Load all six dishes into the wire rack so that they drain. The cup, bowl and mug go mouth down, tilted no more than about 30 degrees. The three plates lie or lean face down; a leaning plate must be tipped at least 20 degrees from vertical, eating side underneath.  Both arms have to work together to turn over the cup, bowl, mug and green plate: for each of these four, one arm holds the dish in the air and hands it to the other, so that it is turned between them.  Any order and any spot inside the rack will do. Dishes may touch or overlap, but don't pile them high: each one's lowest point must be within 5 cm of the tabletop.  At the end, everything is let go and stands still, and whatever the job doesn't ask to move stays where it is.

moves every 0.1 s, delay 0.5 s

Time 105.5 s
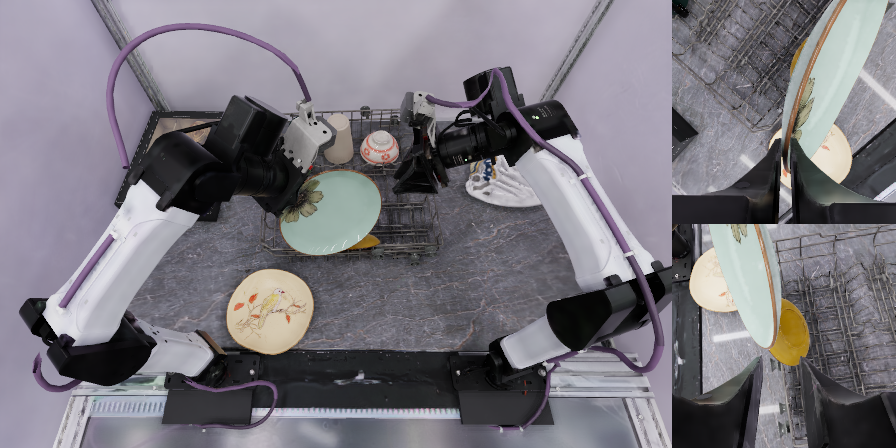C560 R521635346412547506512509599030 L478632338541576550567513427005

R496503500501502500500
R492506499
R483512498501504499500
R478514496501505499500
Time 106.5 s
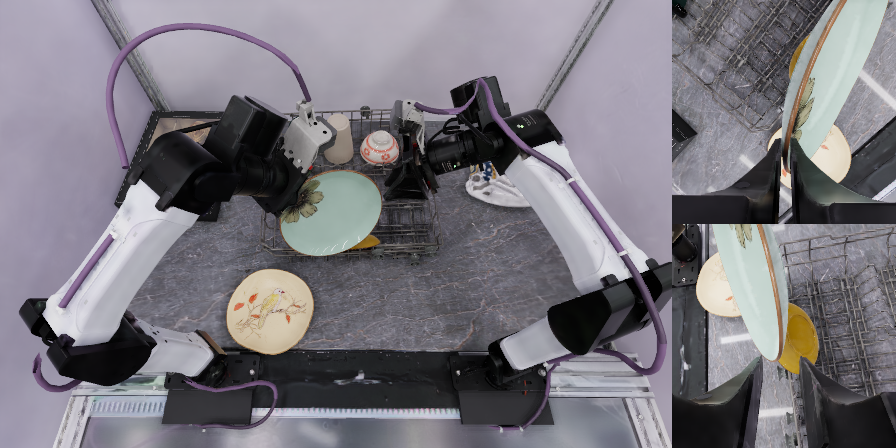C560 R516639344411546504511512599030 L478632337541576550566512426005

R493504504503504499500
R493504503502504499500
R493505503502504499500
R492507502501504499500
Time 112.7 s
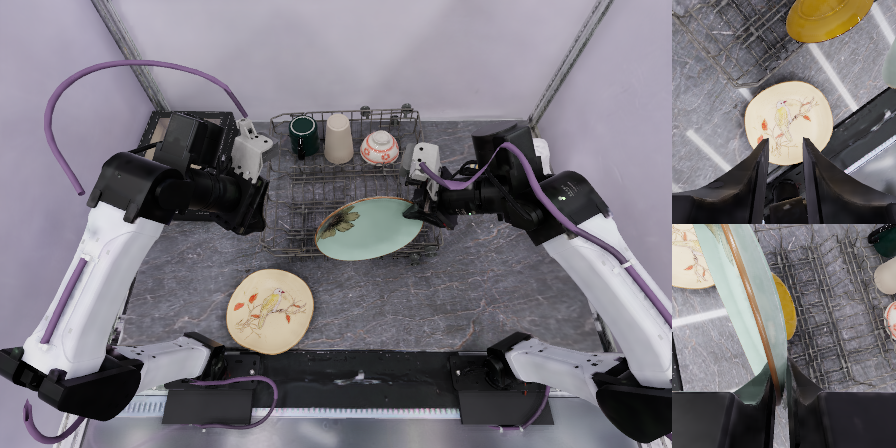C560 R527639333424556533526480594007 L458644330542583538581486442025

R519494519520511492495 L489532484488500486500
R515492525522512492495 L489533484488500486500
R513491528524512493495 L490534483488500485500
R510489529525512493495 L491533483488499485500
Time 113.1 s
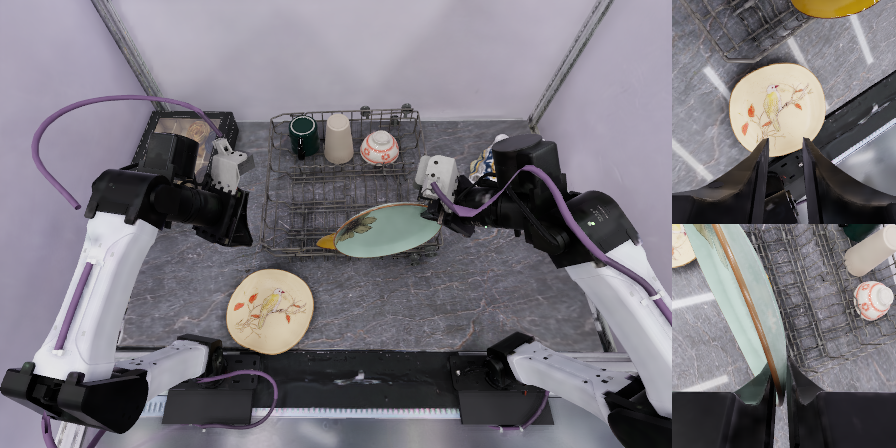C560 R534637331431557545530466589007 L451654328546583532583472452025

R509491531526513493495 L490535482487498484500
R507491532527514493495 L491536481487498483500
R506491532526514494495 L493533481488498483500
R505493533527516494495 L493533479488497482500
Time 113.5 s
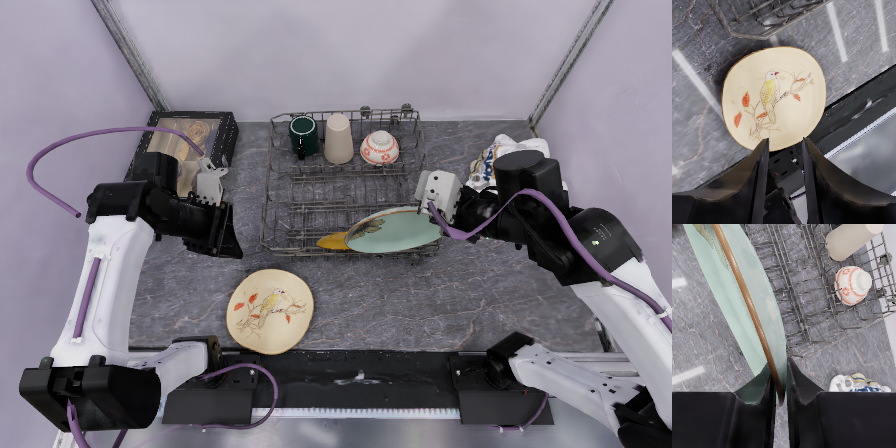C560 R537640333438557554530454583007 L444664325551582526584460462025

R504493533528517493495 L493531478489496482500
R504491531527516494495 L494528479490495483500
R503492530527517493495 L494526476490494482500
R502494530528518493495 L493525475491494482500
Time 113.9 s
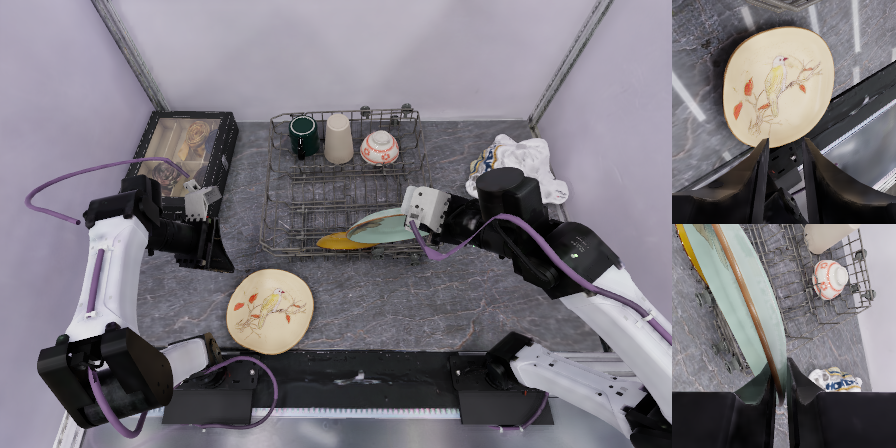C560 R536645336445555563528440575007 L437676321556580519582448476025

R502495528526518494495 L494521477493494483500
R502502525525519491495 L495520475492494483500
R503503523527521490495 L494518474493495484500
R503505520529522489495 L496515475493496486500
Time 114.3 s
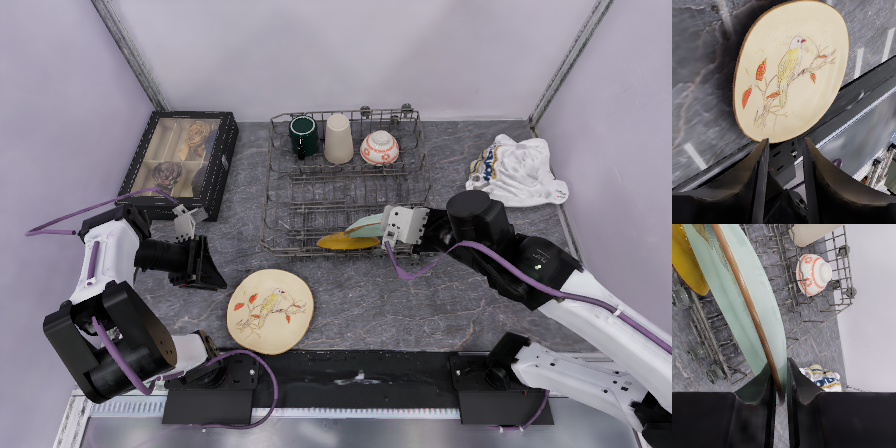C560 R534652340453550572524428565007 L431687316563576515578438490025

R505505516528523489495 L499510478495498488500
R511493514524521493495 L505503484497500491500
R514486511523522495495 L508498489499501492500
R516484508522521496495 L510496491499501492500
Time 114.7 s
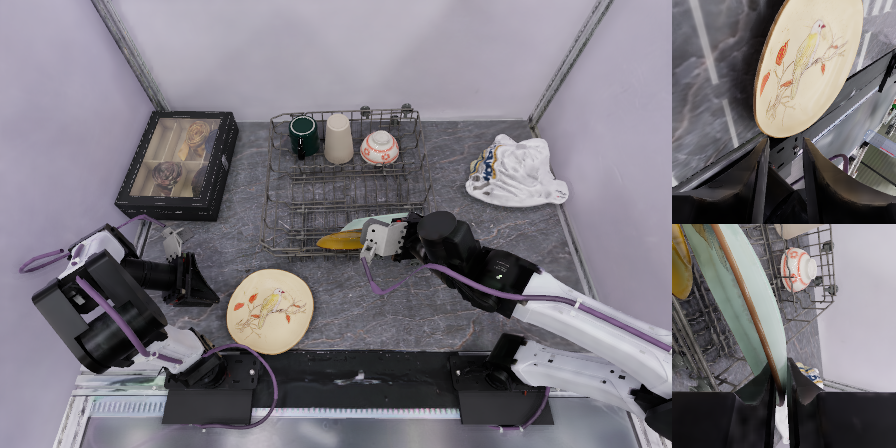C560 R529661343462544581516417553007 L426694310570569515570428505025

R517489505520521496495 L512495492499501492500
R519492504517519496495 L512495492498501492500
R521490502515518496495 L512494493498500492500
R521487502514518497495 L511494494498500493500
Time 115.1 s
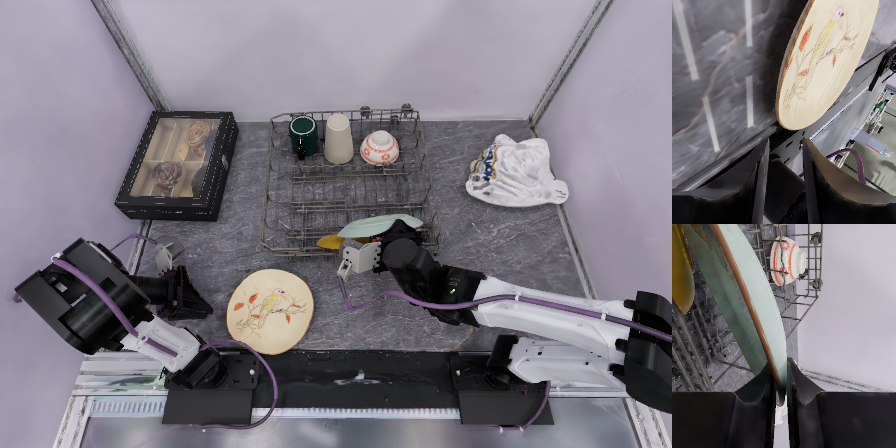C560 R525669345473536589506408539006 L423698307573567515566426510025

R520489500513517497495 L509493496499499494500
R520493499512517496495 L507494498499499496500
R522493499511516497495 L505495500500499497500
R522493499510516497495 L503497501
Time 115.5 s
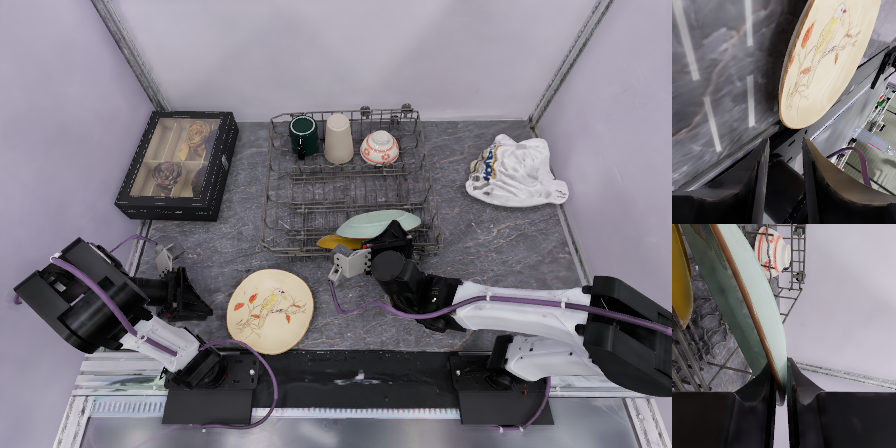C560 R524672346479529593502405530006 L423699306573566514566425509025

R522491499510516497495 L501498502
R522490499509515498495
R522491498507514498495
R523491498506513499495
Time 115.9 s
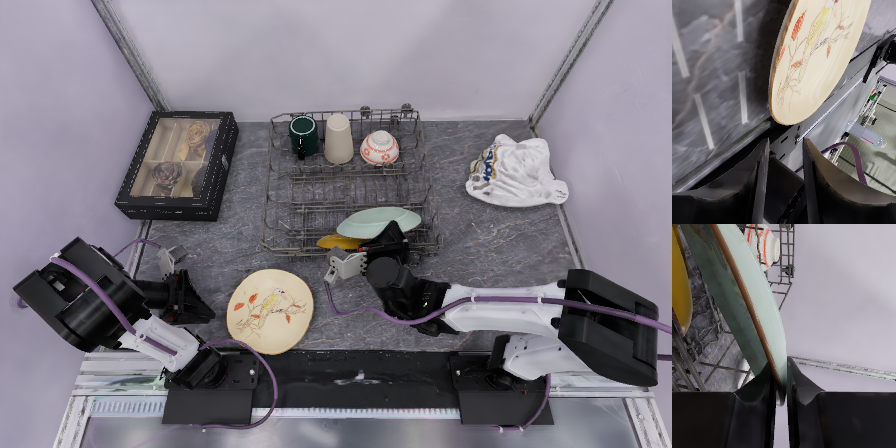C560 R523672346483523596500403523006 L425698304576563513563423510025

R522491498506513499495
R522492498505512499495
R521492498505512499495
R521494499504512498495
